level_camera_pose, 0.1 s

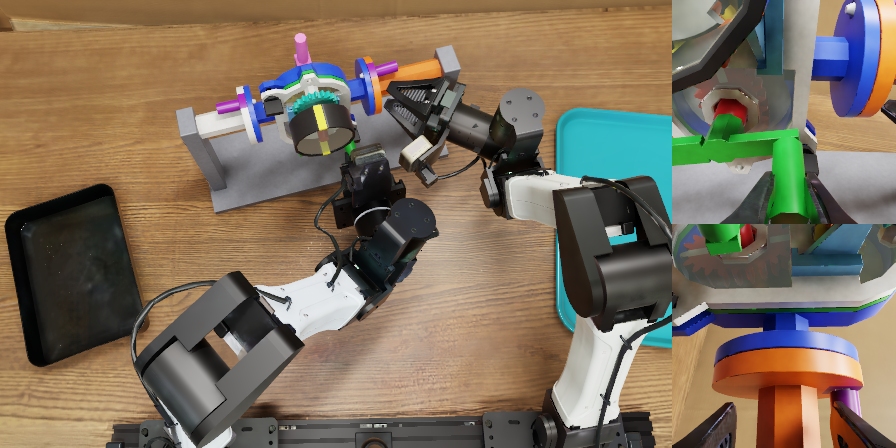R 67 720 446, -89 -1 46, 0 -100 -1, 46. L 8 744 357, -25 19 95, 96 -2 26, 15. Camera 908, -2 94 33, 100 2 0
R517680362411499546500400499046 L502686339475519595596498526015

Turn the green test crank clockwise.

R517680362411499546500400499045 L501689339473520594596501527009
